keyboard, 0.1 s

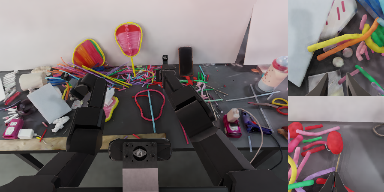R 94 719 770, -3 65 76, 100 1 4, 2. L -374 687 601, -66 72 21, 30 0 95, 24. Camera 745, -2 76 65, 100 3 0

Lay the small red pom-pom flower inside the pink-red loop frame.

R> k1 x2
